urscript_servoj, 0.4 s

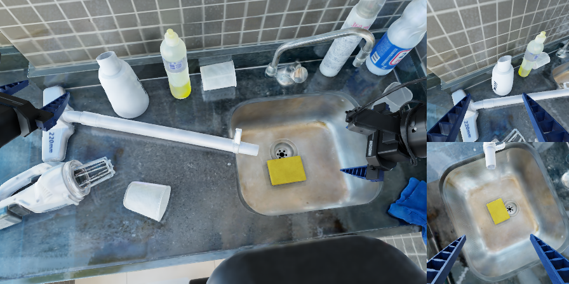R joints -45 -110 46 -119 63 -53 43, 328 -297 319, 18 35 -92, 92 -38 4, 100. L joints -7 82 22 -119 -91 -57 -95, 459 300 475, 75 -35 -56, -42 -91 0, 79. Camera 152 32 945, 34 -4 -94, -13 -99 0
servoj([-0.7769, -1.9172, 0.8025, -2.0702, 1.0954, -0.9194, 0.7444]) # right
rq_move(2) # right
servoj([-0.1252, 1.4372, 0.3905, -2.0835, -1.5828, -0.9866, -1.6622]) # left
rq_move(54) # left

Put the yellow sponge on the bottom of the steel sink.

halt
